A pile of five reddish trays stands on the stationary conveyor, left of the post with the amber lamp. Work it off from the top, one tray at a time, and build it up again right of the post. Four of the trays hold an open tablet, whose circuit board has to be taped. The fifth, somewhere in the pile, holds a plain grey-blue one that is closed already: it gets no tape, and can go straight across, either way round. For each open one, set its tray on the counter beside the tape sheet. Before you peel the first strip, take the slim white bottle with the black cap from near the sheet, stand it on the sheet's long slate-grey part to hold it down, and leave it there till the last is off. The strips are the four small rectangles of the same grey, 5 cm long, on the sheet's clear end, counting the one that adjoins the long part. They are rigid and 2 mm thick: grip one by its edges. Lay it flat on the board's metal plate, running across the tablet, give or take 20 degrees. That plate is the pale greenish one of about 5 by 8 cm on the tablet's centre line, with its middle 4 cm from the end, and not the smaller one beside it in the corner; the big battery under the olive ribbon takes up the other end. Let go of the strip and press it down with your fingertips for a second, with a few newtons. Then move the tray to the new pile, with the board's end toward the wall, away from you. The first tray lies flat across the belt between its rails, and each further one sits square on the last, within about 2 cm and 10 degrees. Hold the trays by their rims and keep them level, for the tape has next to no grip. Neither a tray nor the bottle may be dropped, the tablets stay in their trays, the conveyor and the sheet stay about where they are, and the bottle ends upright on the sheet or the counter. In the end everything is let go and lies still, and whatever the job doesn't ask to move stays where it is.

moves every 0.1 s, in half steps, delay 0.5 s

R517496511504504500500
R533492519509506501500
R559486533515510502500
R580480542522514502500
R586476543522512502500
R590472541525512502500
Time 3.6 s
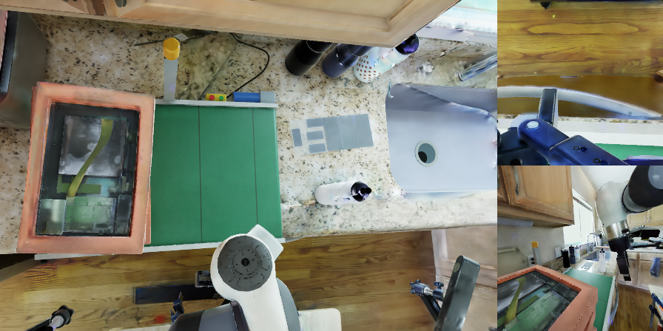C575 R536689209515595473401515499087e548582116

R590470538526512500500
R590468538529512499500
R566474523523508498500
R567476521523508498500
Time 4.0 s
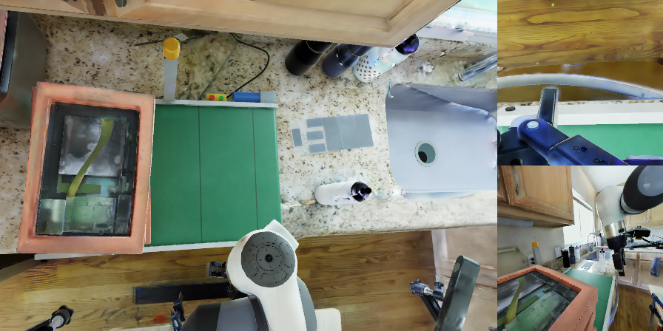C575 R541689213512597477401514505087e548582116

R571476526523508498500
R586474533525510497500
R569478522520508498500
R570476524521508497500
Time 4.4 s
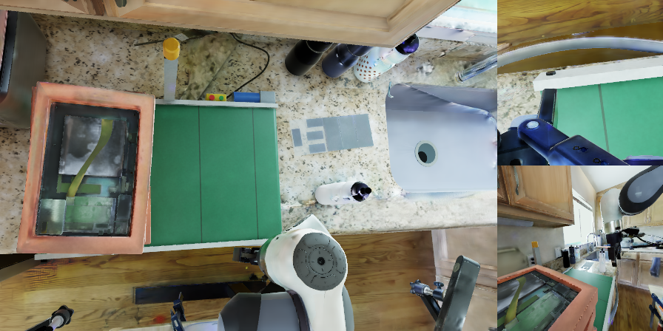C575 R553686221509599487402511514087e548582115

R573474527522508495500
R582470536525510495500
R564476522519508496500
R568476524519508496500
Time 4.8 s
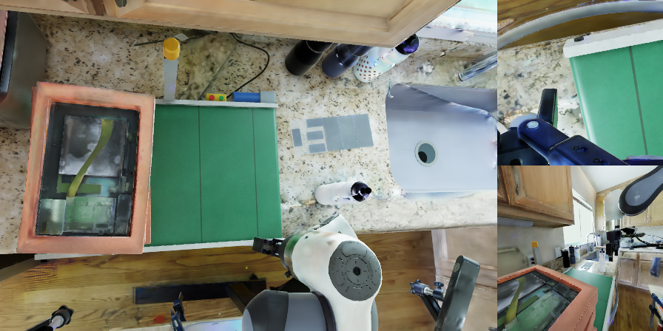C575 R564683227508600497403508521087e548583114

R572474532519508496500
R584472539522510495500
R567478529516508494500
R571480534516508494500
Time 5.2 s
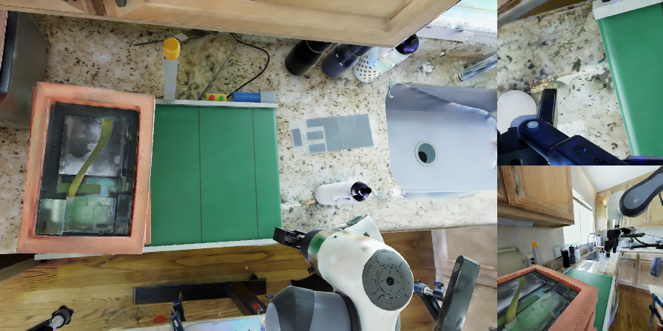C575 R573681231509599506404507527087e548583113

R576478541516508494500
R588476549520510494500
R572482539513508494500
R572482536513508494500
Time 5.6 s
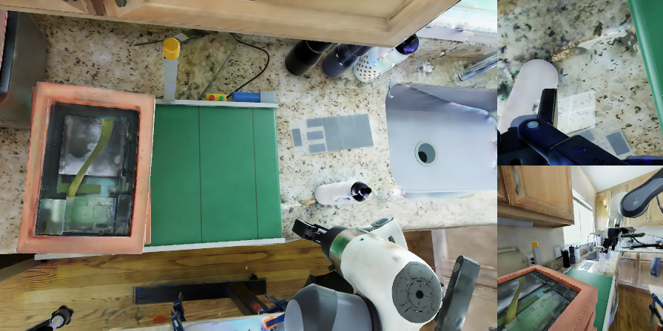C575 R582678236509598515406504533087e548583113

R565482536512506493500
R565480536513506491500
R561482532512506493500
R554484527509504494500
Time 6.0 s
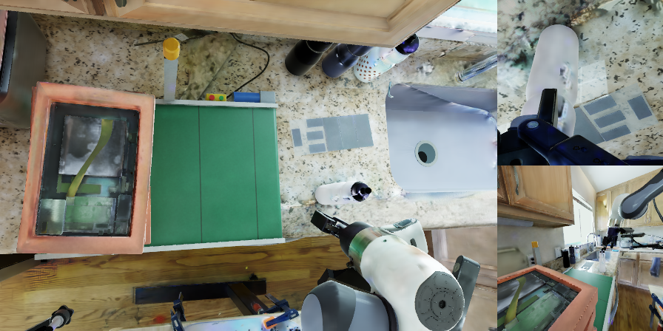C575 R593675241512596525408501539087e549582115

R539488520506502494500
R536488518506502494500
R533488516506502494500
R533488516505502496500
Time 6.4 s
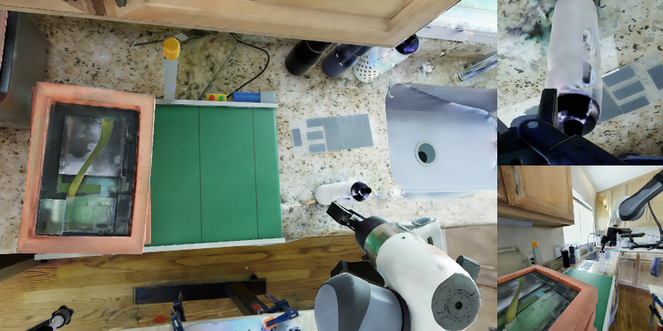C575 R600673245514594531409500542087e550581118

R533488516505502496500
R533488516505502496500
R533488516505502496500
R527490513
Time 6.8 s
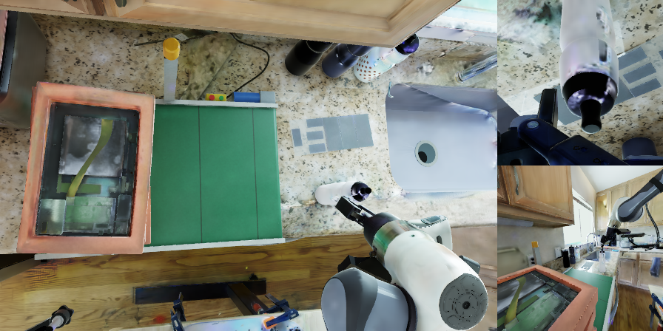C575 R605672248517592534411499545087e550581121

R521490511
R518492509
R515492507
R515492507
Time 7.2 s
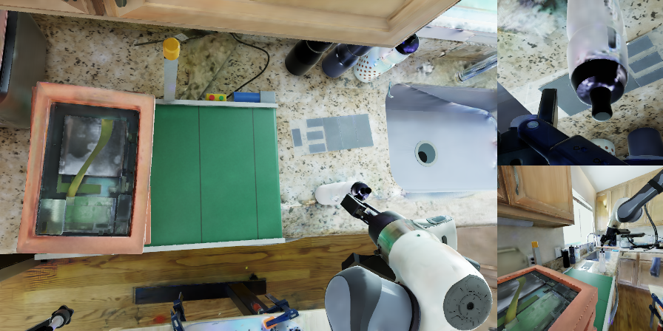C575 R608671250518591536411499546087e551581122

R515492507
R513494506
R510496504
R505498503
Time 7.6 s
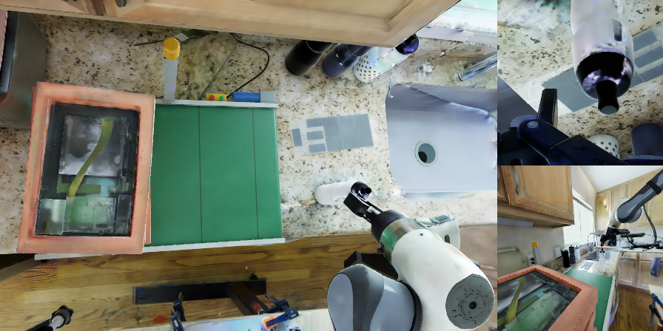C575 R609671250518591537412499547087e551581123

hold
hold
hold
hold
hold
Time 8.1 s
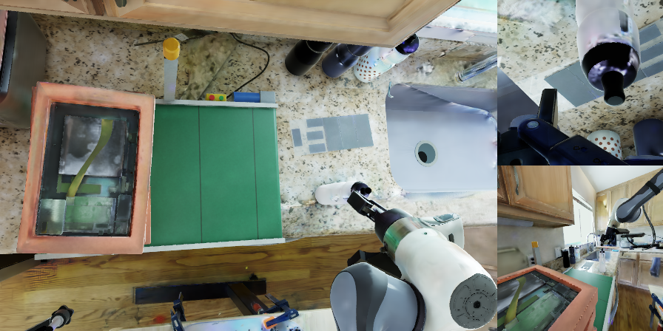C575 R611670251519591537411499546087e551580124

R504518505
R509534513
R514562523
R517584530
R513582527
R511584531
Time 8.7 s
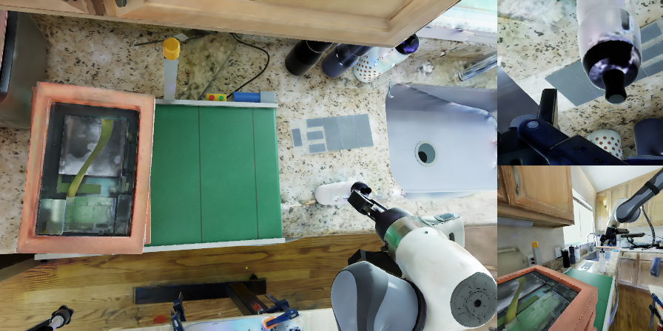C575 R611670251519591537411500546087e552580125

R507576530
R503554525
R499542523
R499532521
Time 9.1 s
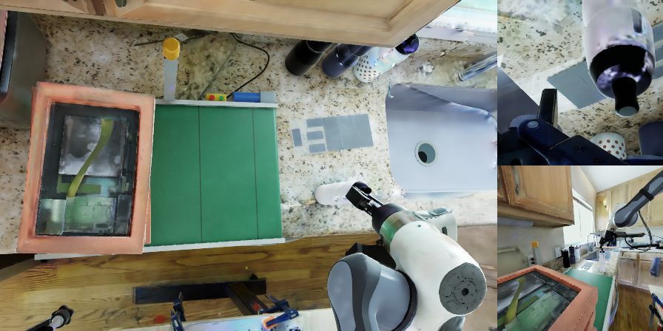C575 R614675254520590538411501546087e553580129

R496518517502500504460
R495508511502500504460
R493502507502502504460
R492498505502502504460
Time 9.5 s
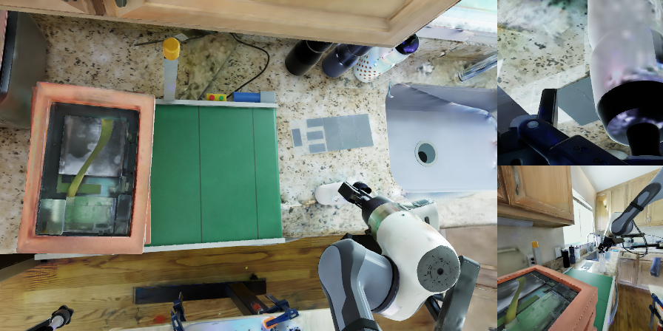C575 R616688257521591537411502546087e557580141

R491498504502502504460
R491498504502502504460
R491500504502502504460
R493500503501500503460
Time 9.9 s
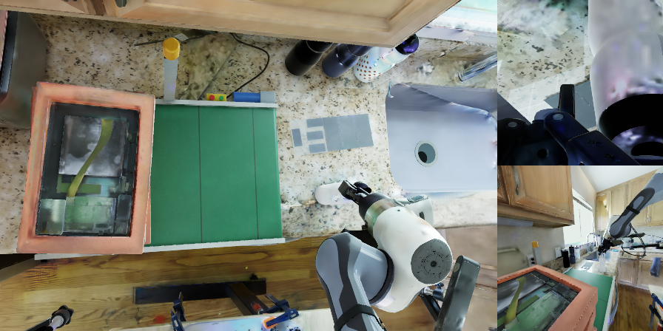C575 R617692259521591537411502545061e558580145

R496500500
hold
hold
hold
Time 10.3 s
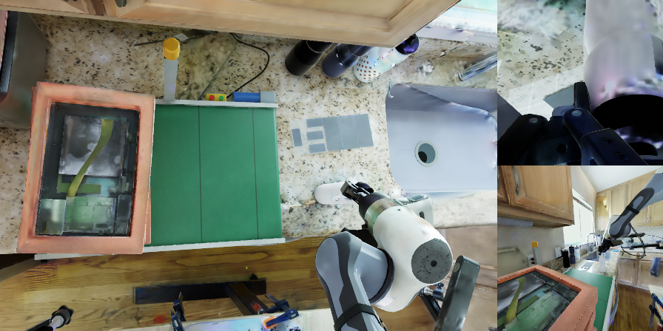C575 R617692260520591537411501546053e558580146

R499484497
R499470497
R499454497
R498442496
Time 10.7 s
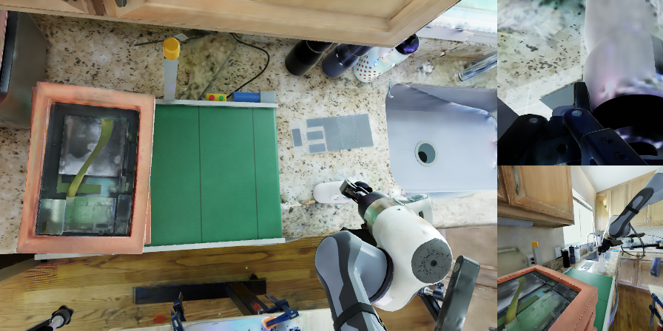C575 R616692260520591537411500546053e558580145

R497450493
R495464490
R496478488
R496488488
R496490488
R498490489
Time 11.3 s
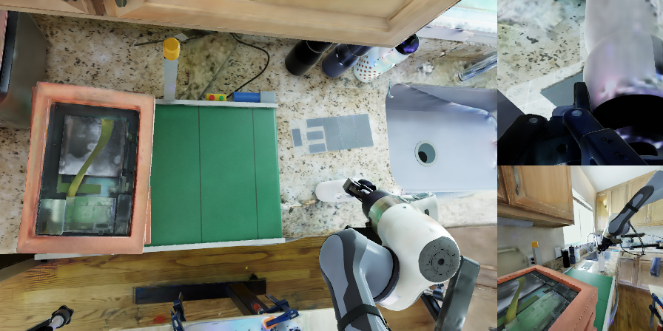C575 R617688261519591537411500546053e558580144

R496490491
R498490492
R500494493
R499498494
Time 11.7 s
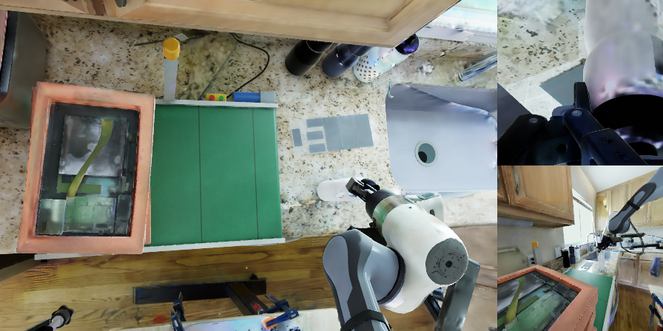C575 R617685261519591538411499546053e557580142

R500502496
R499504497
R498504499
hold
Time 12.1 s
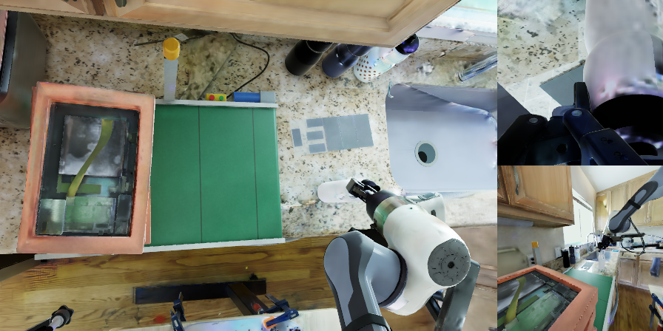C575 R616684261519591537411500545053e557580141

hold
hold
hold
hold
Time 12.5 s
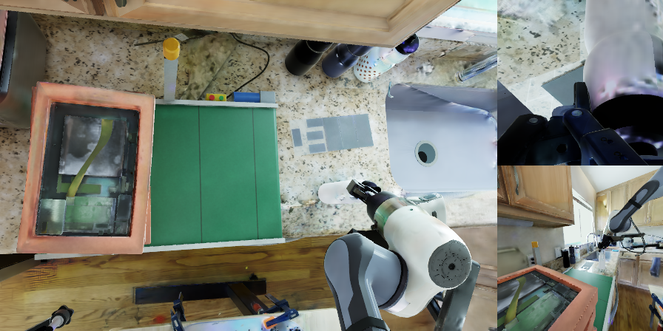C575 R616684260519591537411500546053e557580141

R511500516
R519500533
R535500560
R549502583
R552508590
R558516599
R559518604
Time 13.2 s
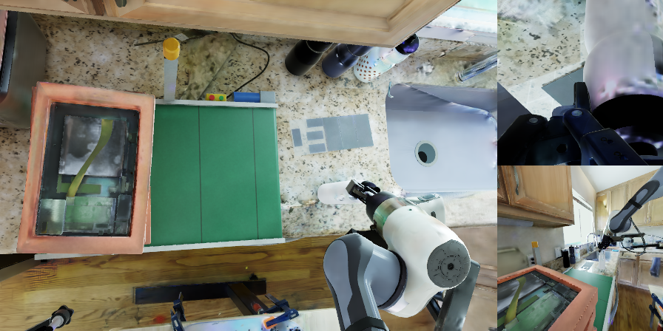C575 R616684260519591537411500546053e557580141

R558518606
R560516607
R560516610
R561514605
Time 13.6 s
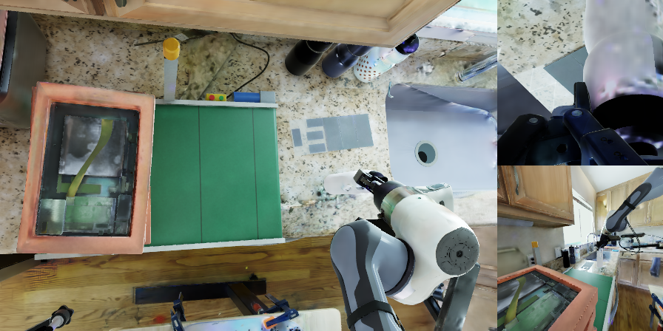C575 R620682266521590538412500547053e558580145

R563514606
R562516608
R559516609
R558518610
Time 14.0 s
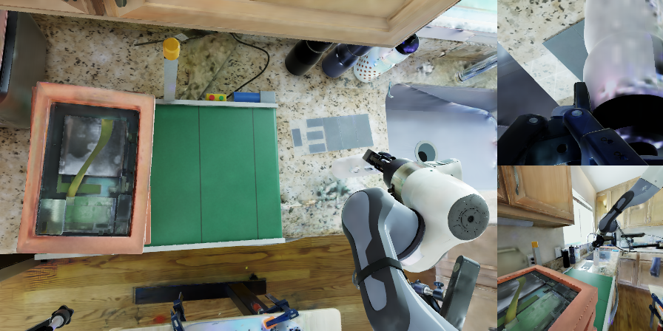C575 R627682278521590538412500547053e561583158

R553520610
R548520604
R537520587
R526532574501494503490
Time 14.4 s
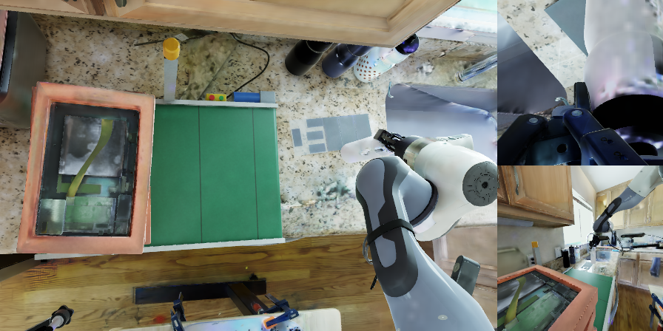C575 R636682291521590537412501548053e564589171

R517540558501494503490
R511546550501494503490
R506544542500494504490
R506540539501494503490
